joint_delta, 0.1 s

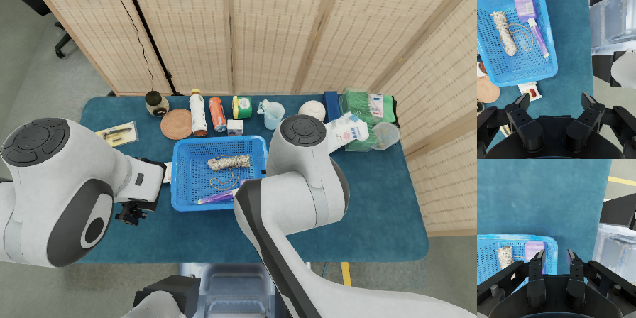R joints 10 -14 13 -142 4 125 53, 391 -85 231, -8 -2 -100, -98 -20 8, 38. L joints -1 -41 0 -154 0 114 46, 333 244 309, 1 1 -100, -100 4 -1, 85. Camera 244 1 858, 36 5 -93, 10 -99 -1

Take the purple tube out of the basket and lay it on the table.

R510555518533492517514501
